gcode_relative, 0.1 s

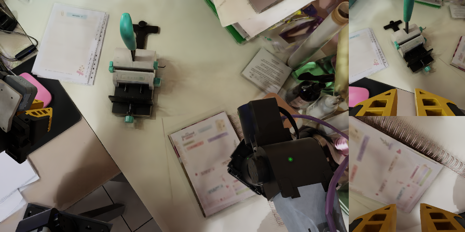R 225 -136 135, 3 -3 -100, -40 -91 1, 20. L 233 260 243, 70 -31 -65, -38 -93 4, 13. Camera 156 4 758, 23 5 -97, 23 -97 0

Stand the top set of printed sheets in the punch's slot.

T1 G91 G1 X-1.1 Y4.6 Z-11.1 A0.1 B0.4 C-0.8 S15.0
T2 G91 G1 X-0.1 Y0.2 Z0.6 A0.0 B0.0 C0.0 S13.1
